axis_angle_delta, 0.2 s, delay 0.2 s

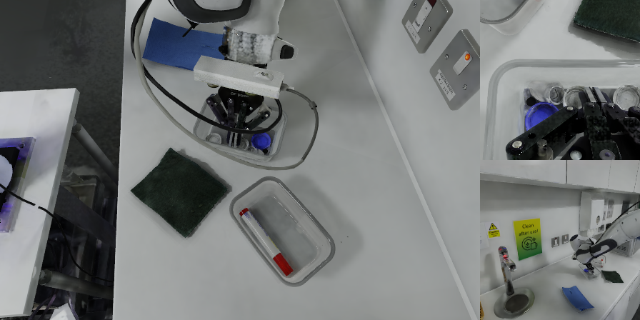R 608 -25 25, -17 -46 -87, -94 35 0, 4. Camera 598 -340 555, 3 45 -89, 100 -7 0

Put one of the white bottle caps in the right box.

position: 2.0 -5.2 7.2; rotation: 0.19 0.01 0.98 21.4; gripper: 0.0
